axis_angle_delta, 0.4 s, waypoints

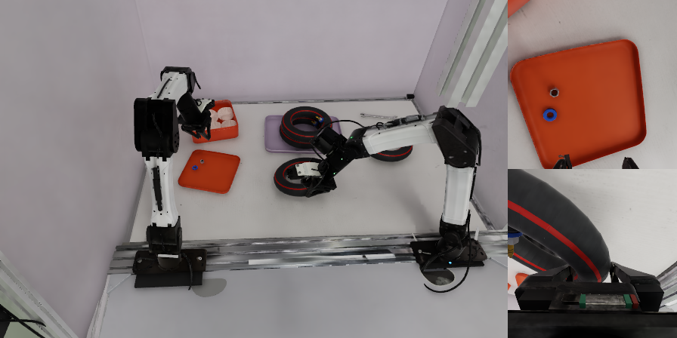R 214 -18 67, 9 48 -87, -98 -12 -17, 43. L 388 314 152, 8 -27 -96, -46 -87 21, 32. Camera -560 187 939, 71 -3 -71, -4 -100 0

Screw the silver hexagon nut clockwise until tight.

right position: 2.4 3.0 6.8; rotation: 0.71 -0.69 0.15 14.7; gripper: 3.2
left position: -0.3 4.6 -9.9; rotation: 0.93 0.35 -0.06 16.2; gripper: 3.3
